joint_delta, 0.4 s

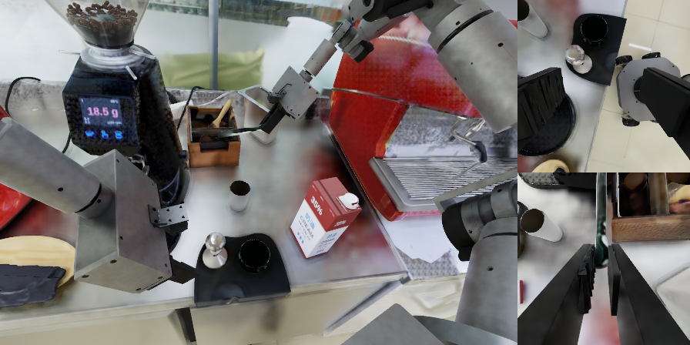R joints 41 63 -113 -63 -121 69 -115, 694 -382 164, 5 52 -85, 95 -28 -11, 12. L joints -29 79 -18 -100 -92 74 -20, 402 -51 206, -5 -43 -90, -99 11 0, 72. Base. Head -30 48. Camera 210 -26 574, 57 -42 -71, -48 -87 14

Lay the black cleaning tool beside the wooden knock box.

R414501577413617424334488 L500500500500500500500501 B500500500 E501500
